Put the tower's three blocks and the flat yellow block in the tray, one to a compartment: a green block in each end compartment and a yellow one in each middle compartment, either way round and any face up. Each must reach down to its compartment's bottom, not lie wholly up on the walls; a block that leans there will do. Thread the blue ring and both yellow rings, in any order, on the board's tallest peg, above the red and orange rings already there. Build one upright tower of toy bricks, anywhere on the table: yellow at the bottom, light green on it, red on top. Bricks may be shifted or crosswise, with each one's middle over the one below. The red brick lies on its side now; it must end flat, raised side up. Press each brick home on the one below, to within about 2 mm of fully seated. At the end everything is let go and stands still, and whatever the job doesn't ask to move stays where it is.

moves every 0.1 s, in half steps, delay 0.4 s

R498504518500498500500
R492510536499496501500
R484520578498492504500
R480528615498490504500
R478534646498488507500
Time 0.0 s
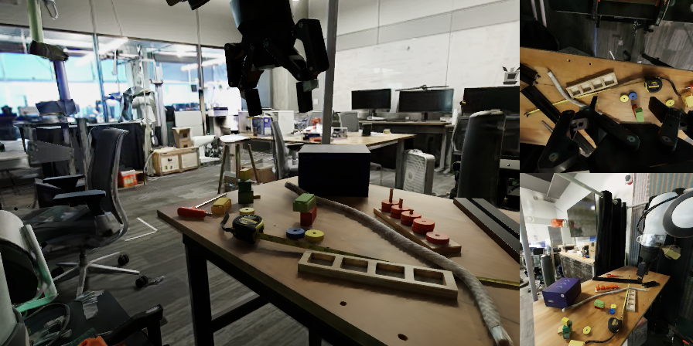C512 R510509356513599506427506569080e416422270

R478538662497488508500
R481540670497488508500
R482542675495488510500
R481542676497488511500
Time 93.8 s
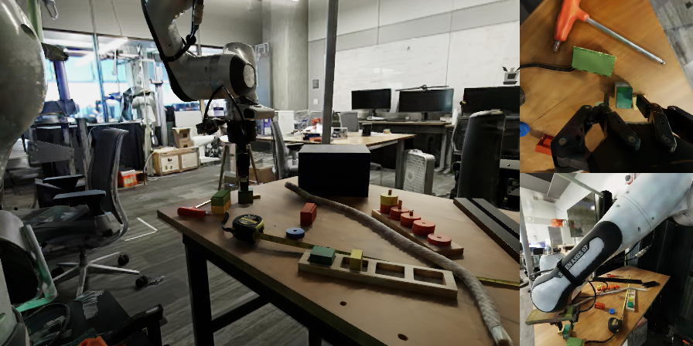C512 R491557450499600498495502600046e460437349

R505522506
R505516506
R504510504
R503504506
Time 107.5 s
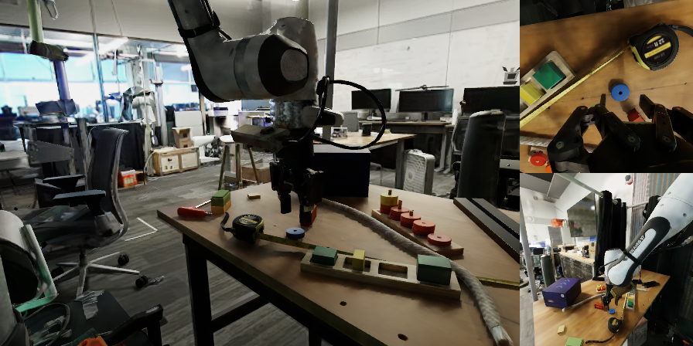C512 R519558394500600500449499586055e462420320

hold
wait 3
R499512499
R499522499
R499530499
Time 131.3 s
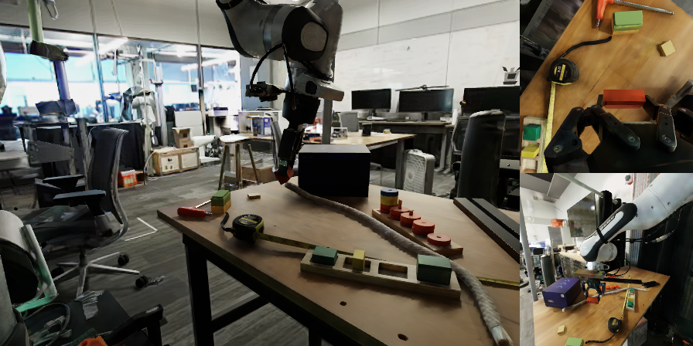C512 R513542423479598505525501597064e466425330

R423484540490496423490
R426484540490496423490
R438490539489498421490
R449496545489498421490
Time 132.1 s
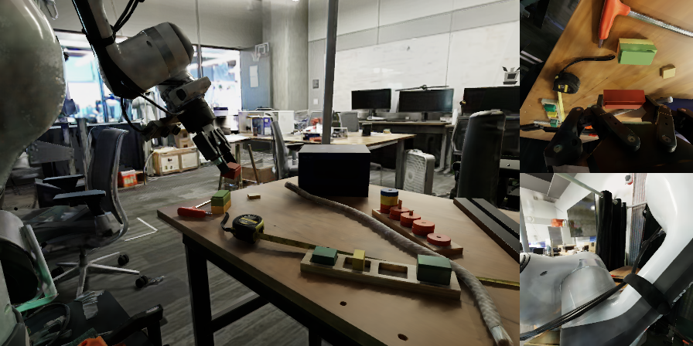C512 R484541429554584491514502599064e446423333

R505532536501506489490
R507512534503506489490
R507494532505504490490
R505484530505504490490
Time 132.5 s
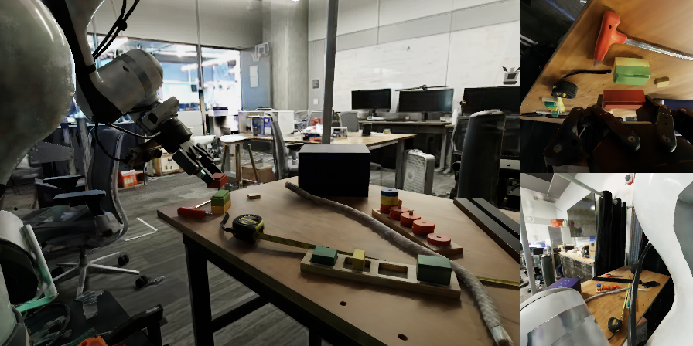C512 R476549432567574490513502599064e440429342

R504484526503504492490
R504484523503504492490
R505488520502504493490
R504494513
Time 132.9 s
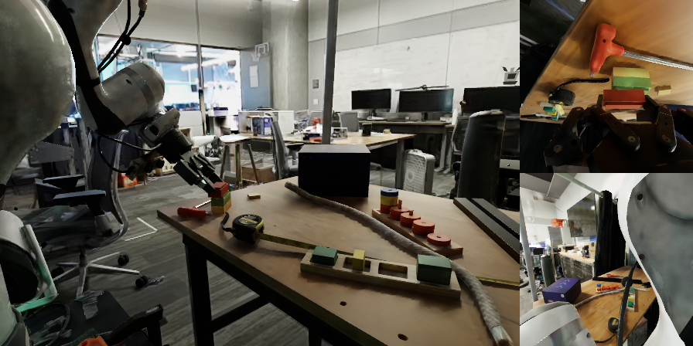C512 R477553434567573489514502599064e440432346

R504498507
R504500502
R504500499
R503498497
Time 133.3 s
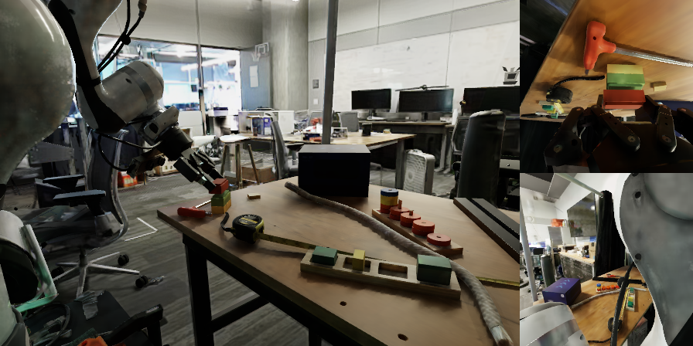C512 R477552436569572489515501599064e439433347

R502498496
hold
hold
hold
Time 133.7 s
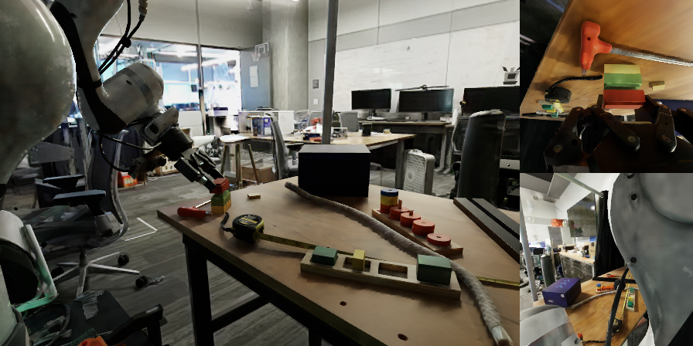C512 R477552437570571488516500599064e439434348

hold
hold
hold
hold
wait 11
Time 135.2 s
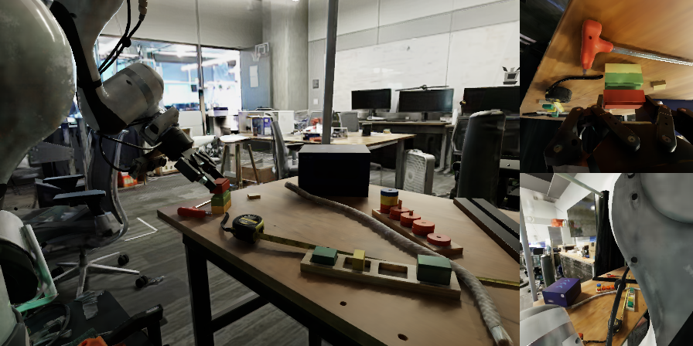C512 R477552437570571488516501599064e439434348

hold
R500508506
R501514507
R502520509
R504524510
R504522510
R504520510
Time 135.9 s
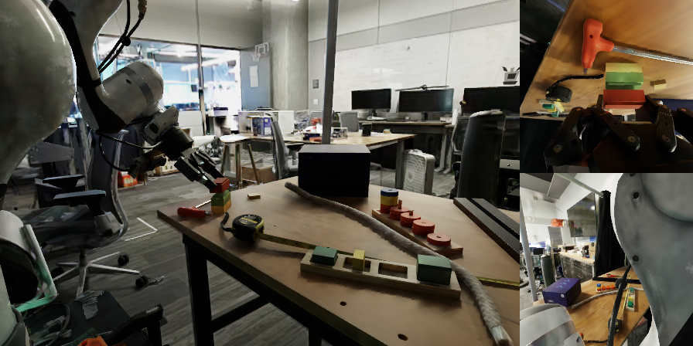C512 R477551437570571488516500599064e439433348

R504518510
R504516510
R504512510501500499516
R502508511501500499515
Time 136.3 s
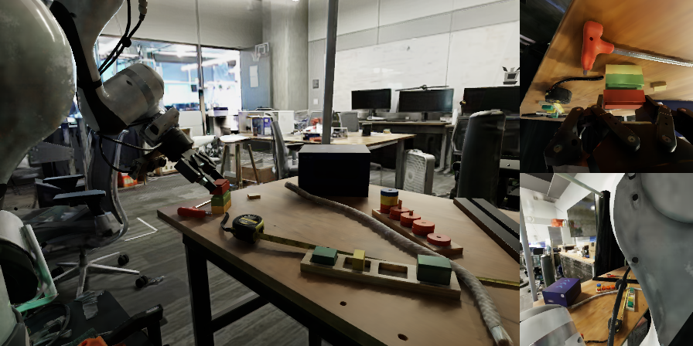C512 R477552436569571488516501599064e439434348

R504526507501502499516
R507542502501502499509
R506536500
R504522502
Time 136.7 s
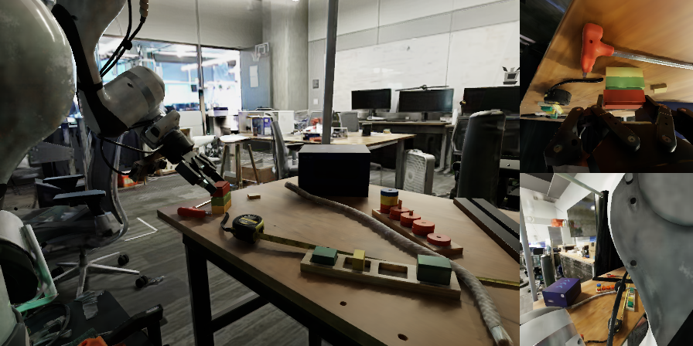C512 R477554437569571489515501599066e439434349

R503506503
R501494504
R501490504501500501474
R500492503501500501474
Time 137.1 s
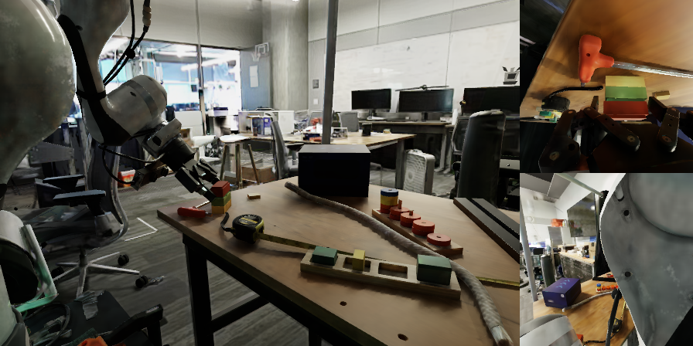C512 R478559437570571488516501599078e439437351

R501492501500500500476
R501494499500500500485
R500496497500500500488
R500496497500500500488
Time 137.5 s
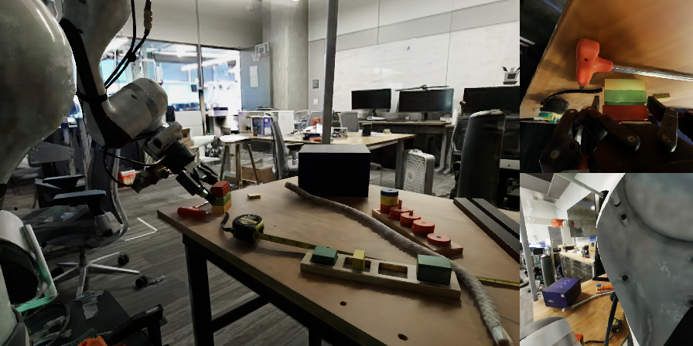C512 R478560437570571488516501599071e439437352

R500496497500500500488
R500496497
R500496497
R500496497
R499496496
R499498496
R499498496
R499500496499500501516
R499500496499500501516
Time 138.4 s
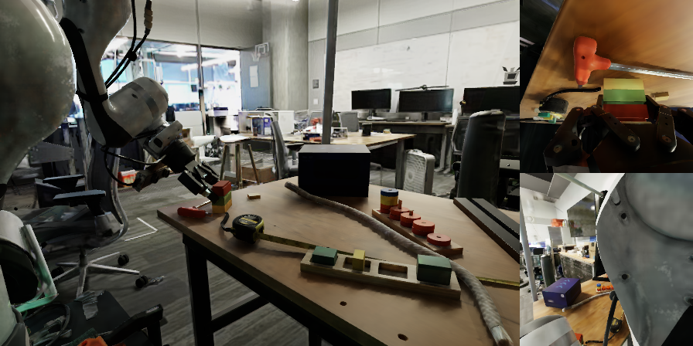C512 R478559438570571489516500599064e439437352

R497500494499500501516
R497500494499500501508
R497502494
R499502496
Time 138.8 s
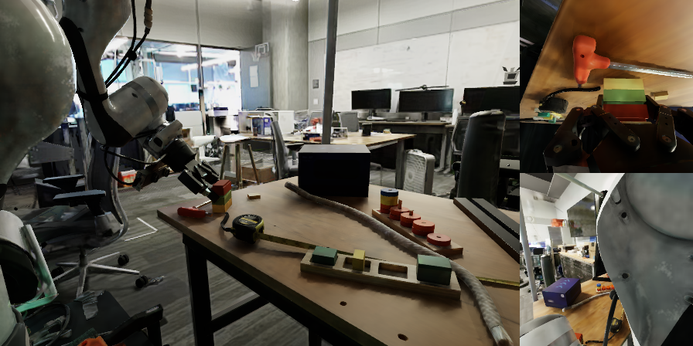C512 R478559438570571489516500599068e439437352

hold
hold
hold
hold
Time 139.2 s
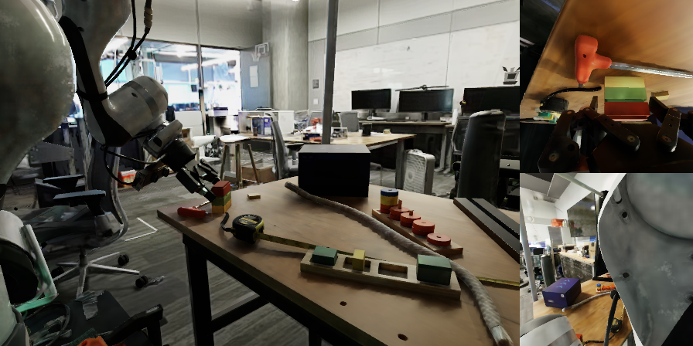C512 R478559437570571489516500599080e439437352

hold
R500462500
R500426500
R500428500499476511500
R497446500500452524500
R497474494500432535500
R502488487498422540500
R501494483492420539500
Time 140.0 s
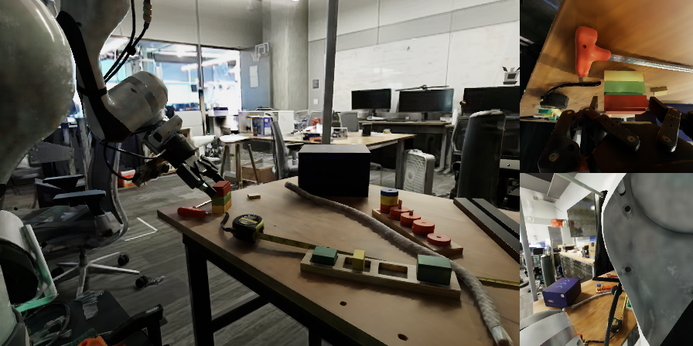C512 R479555438570571490515500599080e440435349

R498494483489418539500
R494494487485416537500
R489496491483422534500
R490496495486440526500
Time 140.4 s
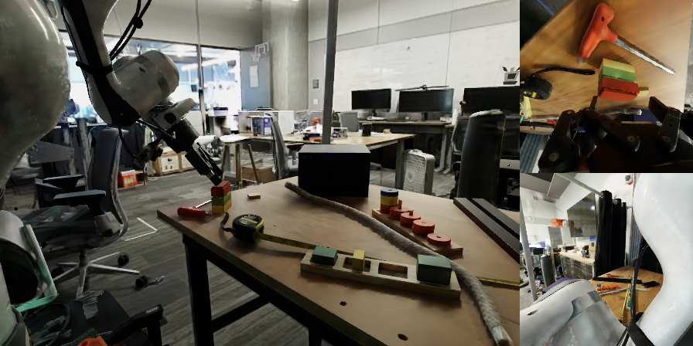C512 R478550440557582509483501599080e445427339

R492498500485444522500
R491500502488456516500
R493502504486452518500
R496502504489460515500
